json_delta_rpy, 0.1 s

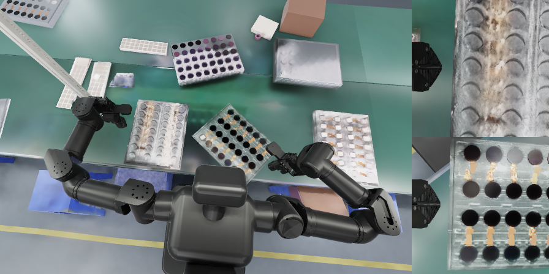R 238 -308 116, 10 13 -99, 77 -64 -1, 0. L 405 524 101, 1 -3 -100, -100 -2 0, 0. Camera 24 34 1177, 31 1 -95, 8 -100 1

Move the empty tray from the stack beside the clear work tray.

{"right": {"position": {"x": 3.2, "y": -0.3, "z": -2.1}, "rotation": {"roll": 1.0, "pitch": -0.1, "yaw": -1.7}}}
